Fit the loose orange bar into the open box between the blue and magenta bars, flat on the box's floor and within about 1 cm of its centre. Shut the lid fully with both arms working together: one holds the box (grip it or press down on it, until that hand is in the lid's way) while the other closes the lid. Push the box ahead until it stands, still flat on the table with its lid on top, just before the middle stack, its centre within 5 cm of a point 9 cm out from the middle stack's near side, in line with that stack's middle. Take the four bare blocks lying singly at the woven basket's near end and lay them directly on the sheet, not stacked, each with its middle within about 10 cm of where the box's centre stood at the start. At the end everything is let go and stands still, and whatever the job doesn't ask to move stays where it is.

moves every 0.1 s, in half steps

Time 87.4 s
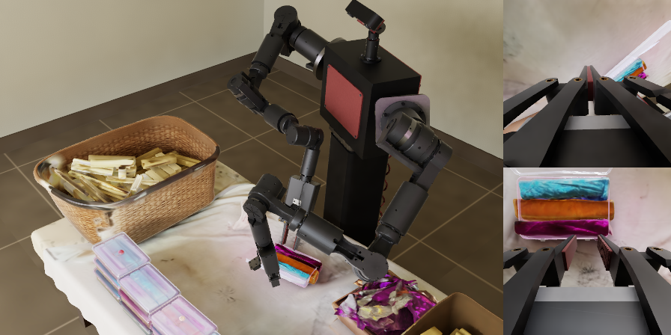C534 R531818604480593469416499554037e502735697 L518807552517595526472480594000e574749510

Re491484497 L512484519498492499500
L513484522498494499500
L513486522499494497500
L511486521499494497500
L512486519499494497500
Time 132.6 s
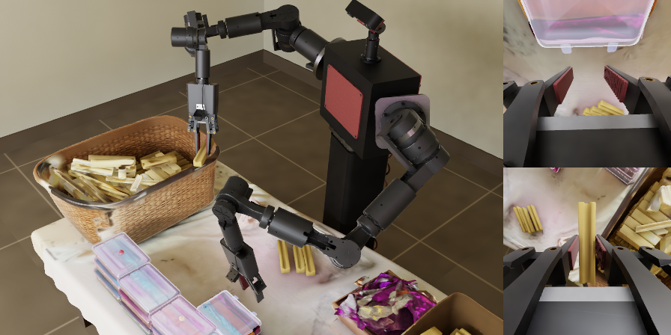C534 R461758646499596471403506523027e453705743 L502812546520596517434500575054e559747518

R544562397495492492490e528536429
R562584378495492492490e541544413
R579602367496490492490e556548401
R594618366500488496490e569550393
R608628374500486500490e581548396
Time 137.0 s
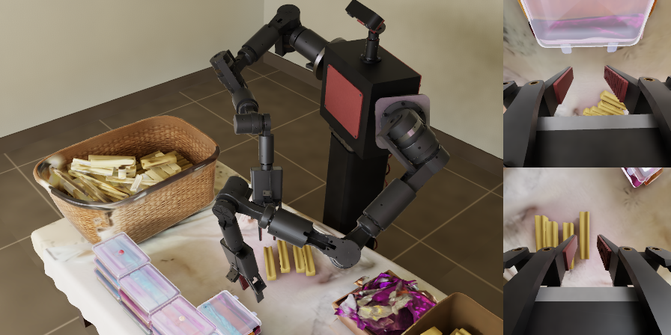C534 R512802595502595468400499492036e485720700 L502812546520596517434500575054e559747518

hold
hold
hold
hold
hold
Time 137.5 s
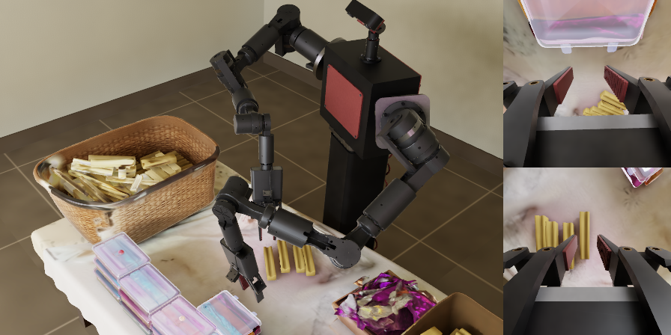C534 R512802595502595468400499492036e485720700 L502812546520596517434500575054e559747518

hold
hold
hold
hold
hold
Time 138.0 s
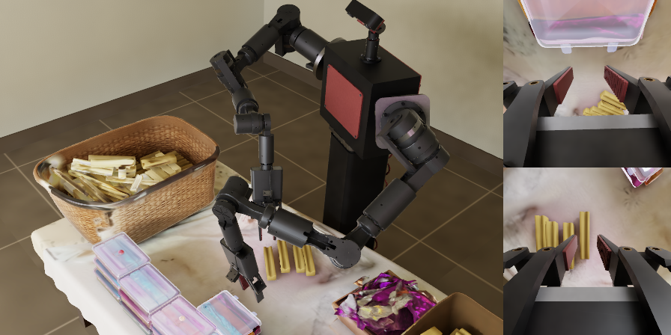C534 R512802595502595468400499492036e485720700 L502812546520596517434500575054e559747518

done
